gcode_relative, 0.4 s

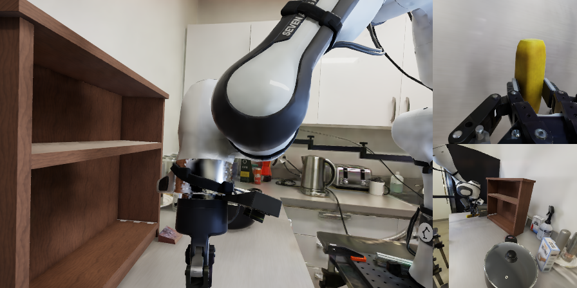R 487 276 104, -8 26 -96, -19 94 28, 34. Camera 424 530 354, 19 -98 -4, -98 -20 5

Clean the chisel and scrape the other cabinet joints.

G91 G1 X0.4 Y0.3 Z-7.4 A-0.2 B0.4 C0.0 S0.4
